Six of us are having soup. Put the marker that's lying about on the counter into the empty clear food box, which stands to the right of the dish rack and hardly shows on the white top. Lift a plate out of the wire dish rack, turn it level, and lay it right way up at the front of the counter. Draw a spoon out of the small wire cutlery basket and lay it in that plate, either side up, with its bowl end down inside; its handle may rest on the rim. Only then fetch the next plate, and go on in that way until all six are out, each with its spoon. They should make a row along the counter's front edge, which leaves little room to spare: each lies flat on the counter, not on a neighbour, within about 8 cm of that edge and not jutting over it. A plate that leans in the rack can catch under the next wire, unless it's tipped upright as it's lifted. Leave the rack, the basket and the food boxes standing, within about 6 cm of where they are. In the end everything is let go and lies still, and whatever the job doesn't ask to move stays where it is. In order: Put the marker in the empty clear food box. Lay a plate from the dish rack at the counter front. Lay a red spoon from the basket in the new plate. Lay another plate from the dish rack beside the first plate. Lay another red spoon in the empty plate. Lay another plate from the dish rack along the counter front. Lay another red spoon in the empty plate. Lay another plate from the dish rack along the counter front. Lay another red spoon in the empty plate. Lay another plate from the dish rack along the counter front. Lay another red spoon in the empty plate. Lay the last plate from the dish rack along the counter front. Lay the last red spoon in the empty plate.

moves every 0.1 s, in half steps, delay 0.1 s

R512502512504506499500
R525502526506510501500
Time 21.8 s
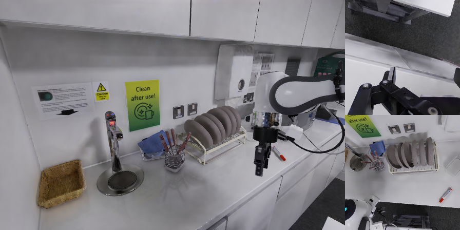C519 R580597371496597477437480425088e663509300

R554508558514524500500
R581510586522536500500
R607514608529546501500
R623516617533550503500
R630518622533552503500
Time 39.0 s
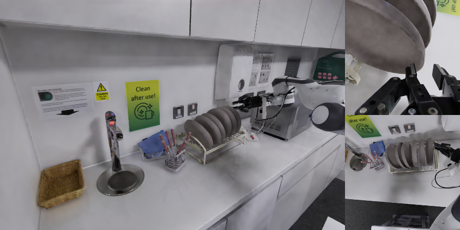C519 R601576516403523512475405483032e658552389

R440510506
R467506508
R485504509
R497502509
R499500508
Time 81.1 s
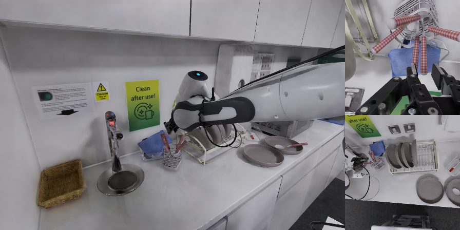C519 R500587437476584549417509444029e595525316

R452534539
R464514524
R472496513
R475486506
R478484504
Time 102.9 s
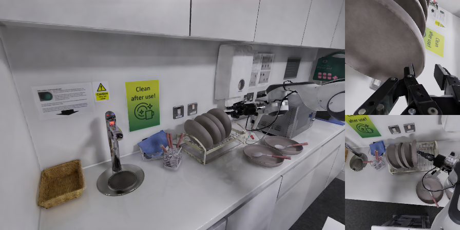C519 R582578494400507495496410456037e663543383

R468498493
R487496496
R497496496
R502496498
R501494496498502502464
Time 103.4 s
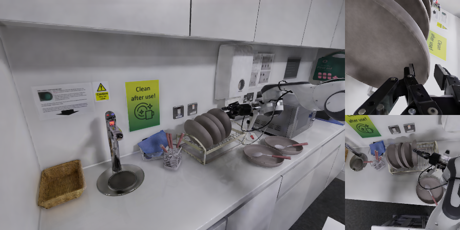C519 R576579494400508495495410456037e660542383

R501494496498502502464
R501496496498502502467
R501498496500502500476
R504486497500500500485
R504472497500500500494
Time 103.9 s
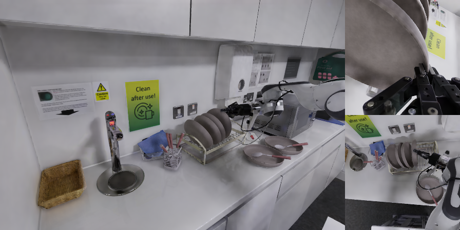C519 R576578493400507496496410457006e660541382

R503444495500500500494
R507420491500500500494
R511400482
R518388473
R517402469494496499494
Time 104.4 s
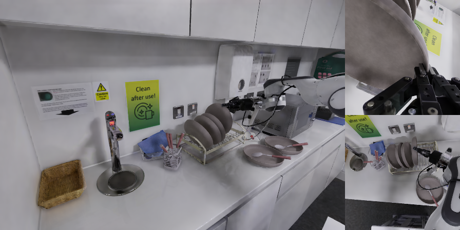C519 R577567493400507498495411454006e660537379

R513420467494494501494
R508452474494494501494
R503476481492494503494
R500490488492494503494
R500492490493494505494
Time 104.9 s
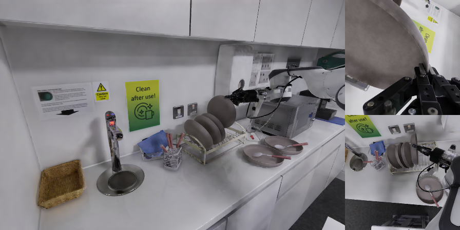C519 R579556490400509498492412454006e659531374

R501490492495494505494
R501488492495494505494
R501490496495496505494
R502492500
R500494502
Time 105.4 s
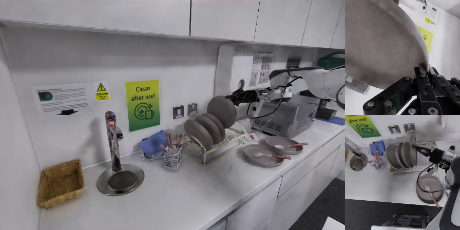C519 R579556489400508496494410456006e659531374

R498496502
R499496504
R497496505
R499498506
R499500506
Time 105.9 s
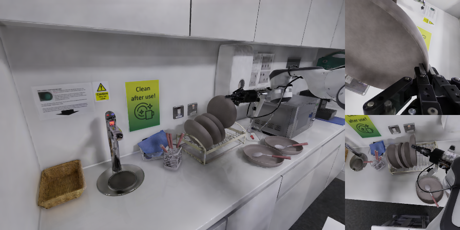C519 R579555488400507496495410457006e660531374

R501502504
hold
hold
hold
hold
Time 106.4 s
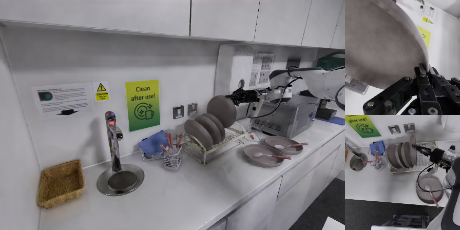C519 R579555489400506496496410457006e660532374

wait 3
R509498482507498493494
R516496465512496490494
R535492421525494478494
R551492382537492465494
R561504342549490453494
R564516315556490444494
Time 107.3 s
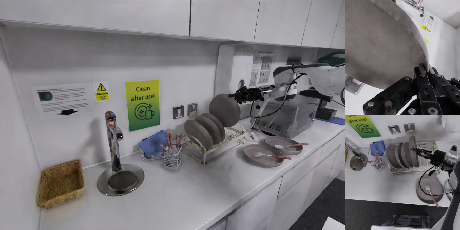C519 R583553482401512492494416447006e659527368

R558542302560490437494
R553562296564492436494
R542588300566492436494
R536604303569492438494
R524626317569494438494
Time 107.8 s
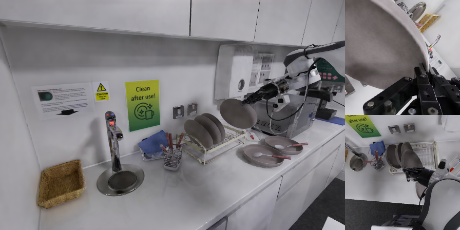C519 R590557451411545491480444419006e648510339

R518640331571496439494
R506652345569496440494
R500660356569494442494
R493664371568494446494
R486664383566494448494
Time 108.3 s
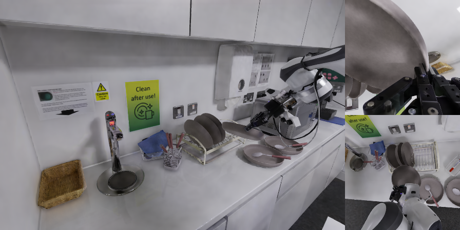C519 R585581423430572505476484404006e629509303

R485664397565494453494
R485660409563494453494
R499644433553496463494
R513626457543496468494
R528598485531498481494
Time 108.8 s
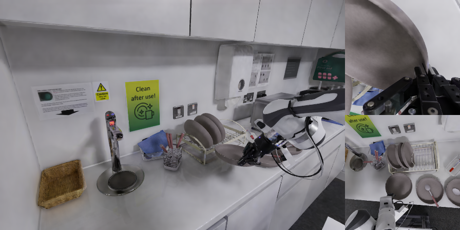C519 R575613404449582525482519403006e622519279

R533580505522498486494
R533564517515500491494
R530560519511500494494
R526552522510500496494
R526546522508500497494
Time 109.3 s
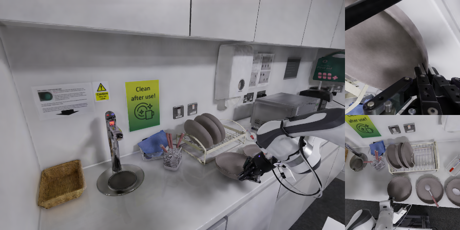C519 R576627401453582532484528405006e621519280

R524536522507500495494
R522526523507500495494
R518514523509500494494
R517508519507500495494
R519506515507500495494
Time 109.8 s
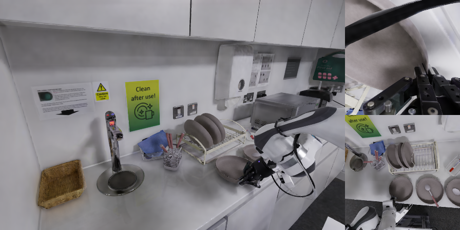C519 R577633402453582532485528405006e620516288

R518504513507500495494
R520504513507500495494
R520504513507500495494
R518504511505502495494
R513502508
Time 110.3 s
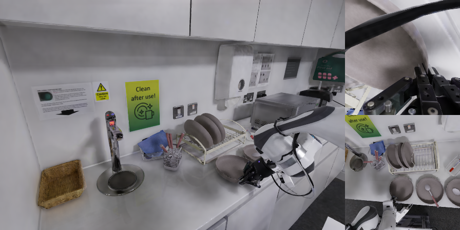C519 R578633403454582533485529406006e620515289

R509500505
R504500501
hold
hold
hold
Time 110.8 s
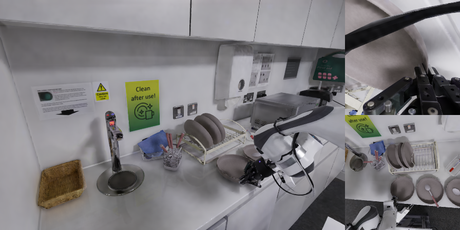C519 R580634404455582534485531406006e620515290

R502500500500500500523
R502500500500500500523
R500500500500500500522
R500500498500500500513
hold
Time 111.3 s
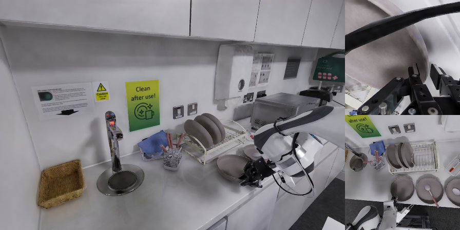C519 R580634404455582534485531406027e620515290

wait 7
R509484492
R518468485
R526440475504496499500
R532418462506492497500
R500416462506490497500
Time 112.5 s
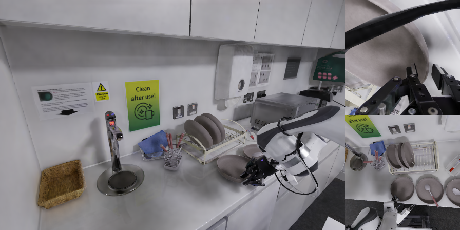C519 R582630404455582535486532406030e622516286

R467424463508490497500
R416430471510488496500
R379432480509486494500
R347430495509484492500
R329428510511486492500
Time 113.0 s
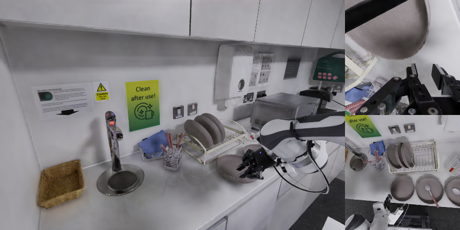C519 R571617400454581537495539408030e625522272

R322426530511486492500
R319430545511488494500
R320434561507488495500
R317434571506488497500
R317432579506488499500
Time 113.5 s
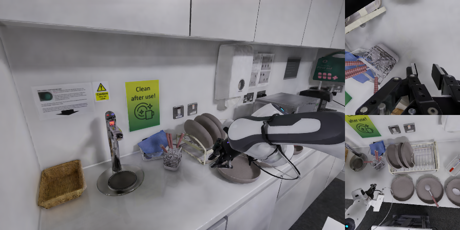C519 R540605402456580540509548413030e616523277

R315428584506488501500
R322428585506490501500
R327426584506490501500
R354444575504492501500
R381466565
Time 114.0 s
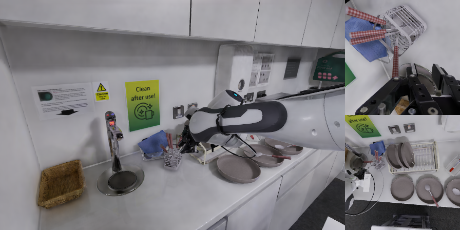C519 R508596415454579541518554418030e601524294

R416494553
R441514544
R465514532
R477506522
R484494513
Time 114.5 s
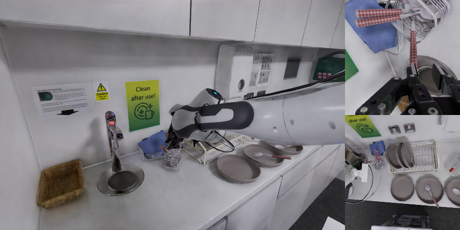C519 R495597423453578540520554418030e593528304

R487486508
R489484508
R491486508
R493488509
R497492507
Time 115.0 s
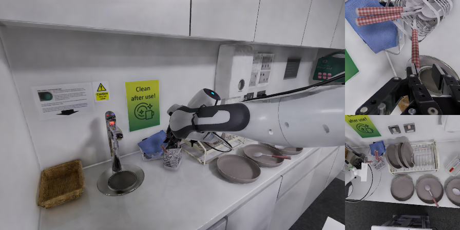C519 R494597423453578540519554418030e591529304

R501496504
hold
hold
hold
R504498499
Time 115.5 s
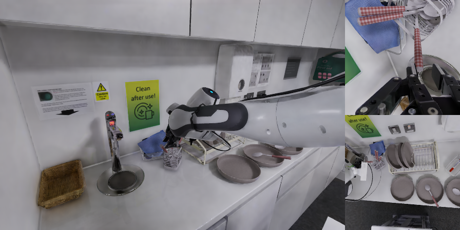C519 R493596424453579540518553417030e591530305

hold
hold
hold
hold
hold
hold
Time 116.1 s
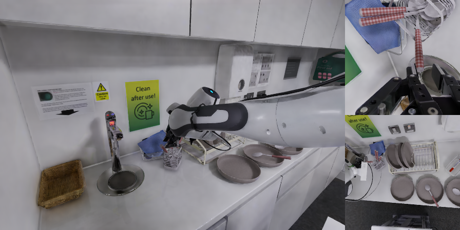C519 R493596424453579541518554418030e590530305

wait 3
R495516507
R489528516
R478548528500500498500
R468562540
R465558542
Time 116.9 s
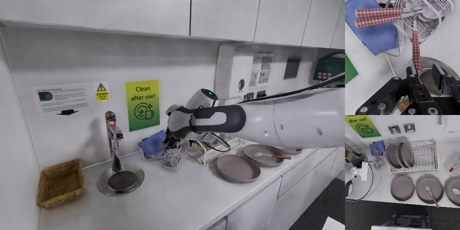C519 R493599425455580540519553417030e589531306

R462548541
R468530530
R473516519
R478504512
R479498510
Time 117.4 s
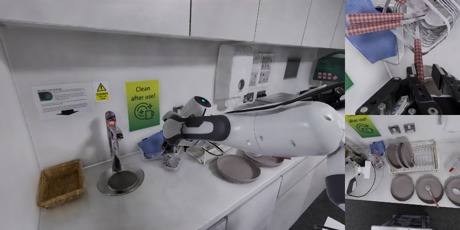C519 R491606429457580541519552417030e584536309

R481498509501498504471
R487498508500498502471
R491500508502498502474
R494506501500498500483
R501492496496498503485
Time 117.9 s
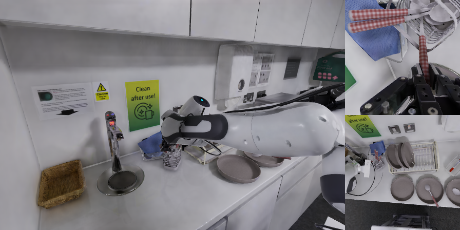C519 R488606430455579541518553417015e583537310

R507478491490500504485
R514452486483500509485
R519428479474500513490
R526404473466500518490
R531388468461500521490
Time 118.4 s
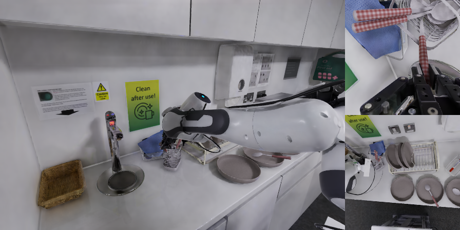C519 R489602430453580537518550415015e585535312

R534382464457502523490
R538382461457502521490
R533380464464502516490
R529380467473502509490
R524400472482502503490
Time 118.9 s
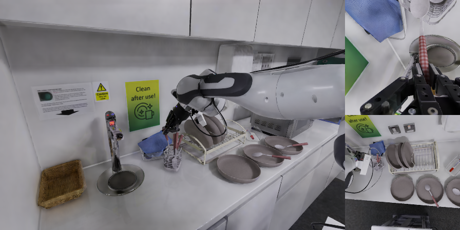C519 R492581428442579521514535407015e594525316

R518422475488504500490
R517456479489504498490
R517482483491506495490
R518496487493506495490
R521500490493506495490
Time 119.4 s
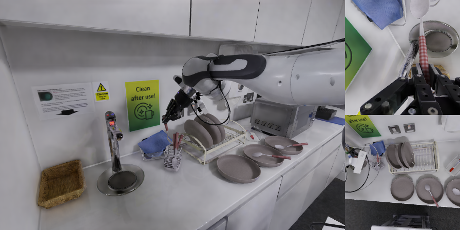C519 R492568426440578517514531406015e599522317

R521500490493506495490
R521500492493506495490
R519500491493504497490
R513500492
R509502492
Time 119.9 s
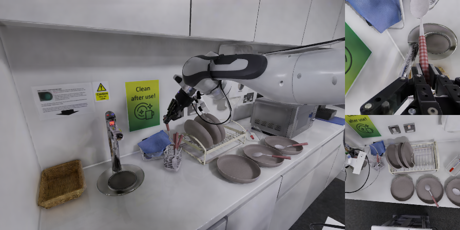C519 R494568426442580517512529405015e599522317

R507504495
R504504497
hold
hold
hold
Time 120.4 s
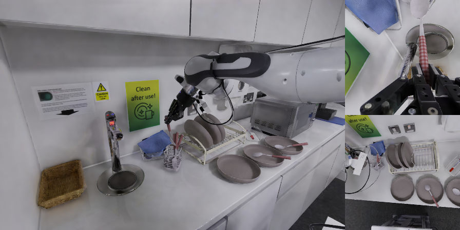C519 R495568425442580515512527405015e600520317

hold
R500480498
R503460495
R511432490509490490490
R515408483513482482490
R541416477520472472490
R566434471523466466490
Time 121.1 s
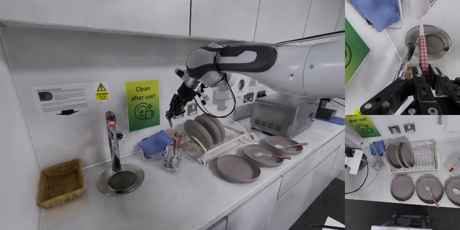C519 R497561423446583516519531407015e603519316

R601476463529456457490
R627508456532448450490
R640544452534446448490
R644572452532444448490
R645594455532446450490
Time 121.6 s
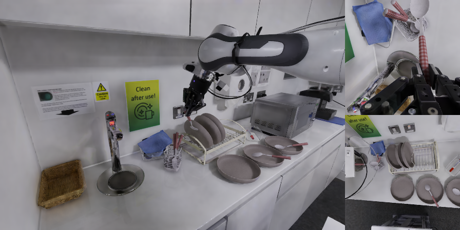C519 R519558417468592520553535423015e610515308

R646604461534450452490
R645608472539454455490
R644606476543456456490
R645606480546458458490
R647604481546460460490
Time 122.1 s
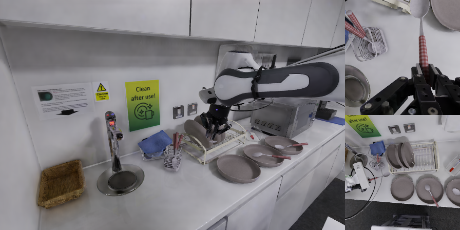C519 R544582408488596524583523450015e618515292

R649604483544462462490
R650604485544462462490
R644602488543464464490
R640600489541464467490
R611586496534472474490
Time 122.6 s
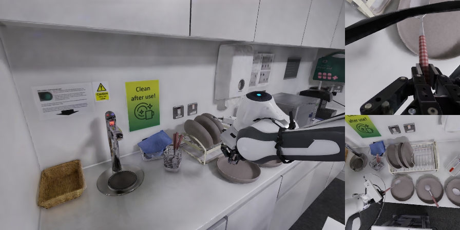C519 R569609402502592540597508476015e622521276

R583574500529480481490
R546554510522488488490
R521540517517492495490
R504524522514496500490
R496518525511498502490
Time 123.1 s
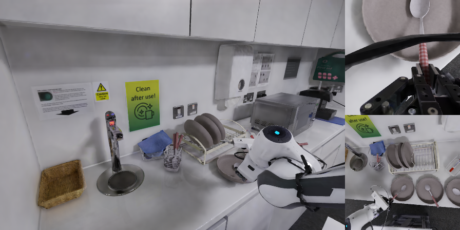C519 R583626399508587549599498488015e624523272

R492506526509502505490
R490496526509504505490
R491494520507504505490
R493492517505504505490
R493492517505504505490
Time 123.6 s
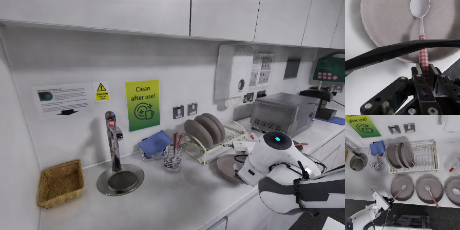C519 R583629400508585551599498489015e622523273

R493492517505504505490
R492492515505504505490
R492492513
R493492509
R493492505
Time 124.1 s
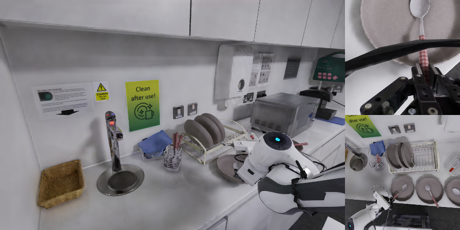C519 R583629401507585552599500488015e621522275

R494492503
R496494501
hold
hold
hold
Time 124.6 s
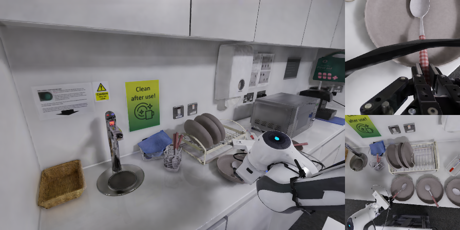C519 R581628402506585553599501488015e621522275

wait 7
R504498499500500498514
R504500499500500498512
R504500499500500498512
R504502497500500498505
R504502497
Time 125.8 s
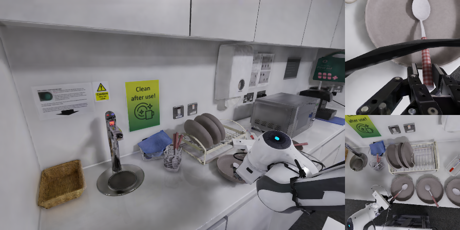C519 R582627402506584553599501487027e621522274

R504504497
R502502498
hold
hold
hold
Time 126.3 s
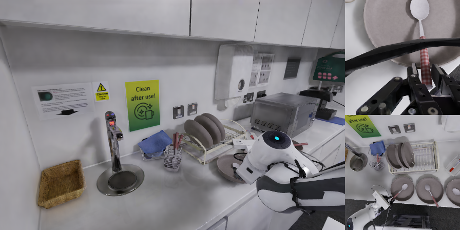C519 R582627402507584553599500487028e621523274

hold
R499482496
R499464492
R498430486491510508500
R493400481482518515500
R490392504470532525500
R488398526459540531500
